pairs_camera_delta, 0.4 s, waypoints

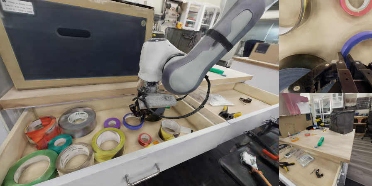R 12 122 537, -11 85 52, -95 5 -30, 10. Camera 240, 10 -88 -47

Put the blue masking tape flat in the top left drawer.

position x=-3 y=+12 z=+7 rotation rx=-0.4 ry=+0.1 rz=+0.1 grip=-10
